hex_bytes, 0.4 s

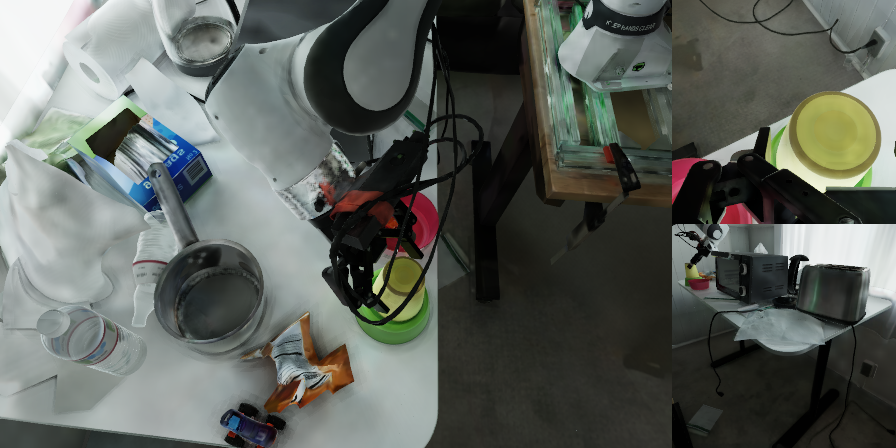R 79 555 202, 58 71 -39, -55 -1 -83, 88. Camera 663, -1 88 47, 100 2 0

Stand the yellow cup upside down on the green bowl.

8217E560A83477087B003
